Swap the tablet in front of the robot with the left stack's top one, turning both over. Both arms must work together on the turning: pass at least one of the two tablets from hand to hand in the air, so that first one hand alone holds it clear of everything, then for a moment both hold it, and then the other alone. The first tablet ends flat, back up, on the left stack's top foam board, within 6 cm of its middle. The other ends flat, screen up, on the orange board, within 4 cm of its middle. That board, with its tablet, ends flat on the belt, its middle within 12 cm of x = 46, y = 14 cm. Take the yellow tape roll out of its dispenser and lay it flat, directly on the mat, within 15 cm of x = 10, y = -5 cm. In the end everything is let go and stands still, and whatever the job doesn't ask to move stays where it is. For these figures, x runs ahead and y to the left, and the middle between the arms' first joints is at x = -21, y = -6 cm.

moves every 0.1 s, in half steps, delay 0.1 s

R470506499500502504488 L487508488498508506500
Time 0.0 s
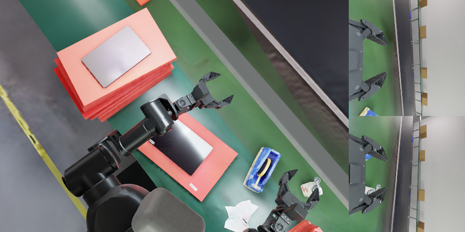C579 R629793249568528568571498430092e520787151 L556796342583530547549502413093e434788263

R441514497500502511488 L475518477497518512500
R423518498501502513490e465500468 L467520476499520513500e444484542
R451508499502502510495e491496464 L477514486499512508500e458486534
R451512499501500509487 L477518486498514510500
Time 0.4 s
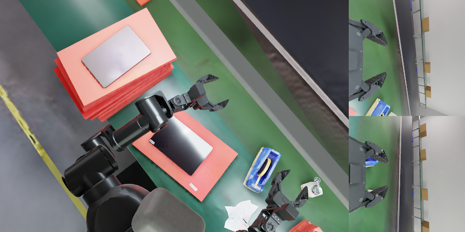C579 R618795249567532567570504428080e514787147 L551799338585537537539503408093e427786268

R439514496500502511488 L476520475497518512500
R422518500501500513491e465496470 L466522477498520514500
R450510501501500507500e493492465 L478514485499514508500
R451512497500500506488 L477514486499512508493
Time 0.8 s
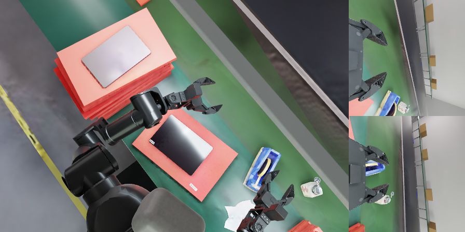C579 R607797248565536566568509427069e508787143 L547803333586544525527504404093e420783274

R437514496500502511488 L474520474495518511493
R423518498500502515490 L467522476497520514495
R448512500501502509500e497490466 L477512486499512508500
R449510498502500510487e505488457 L478514485499512508500
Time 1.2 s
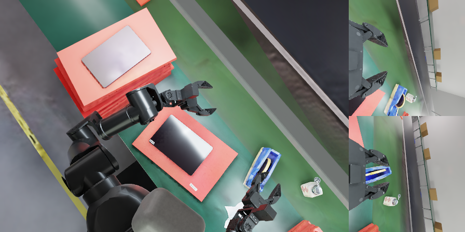C579 R595799248564541565566515426057e503786139 L542806328585550514515503401086e415779278

R438518494500498511488 L474520474497518512500
R424518497500500515491 L468524474497522514500
R451512499500500511500 L479514483498514510500
R450510496504498510493e503486462 L476518484498512510495
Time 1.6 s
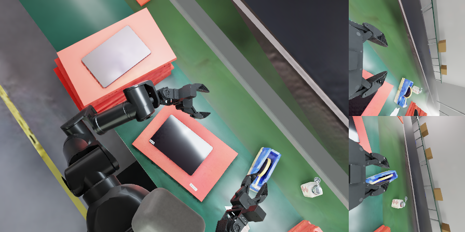C579 R585802247561545565564520426046e500784134 L538809324583556504503501400086e412776283

R437514489505496515494e502478447 L473520471495520511495
R425524487501494518495 L468524472497522514500
R429516484503492519500 L466526473498522516500
R427516483506490522500e488472452 L465526468496524516500
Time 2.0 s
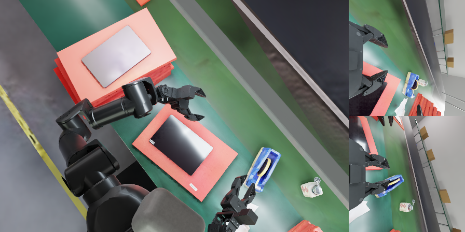C579 R572805245554549568564529429040e498780126 L532813319577563491490499401082e408771288

R437516479504490521500e497470449 L469524474497522514500
R436520476504488521500 L469524474497520514495
R434516477506488522500 L468524472497522514495
R438518477505488519500 L470522473497522514500
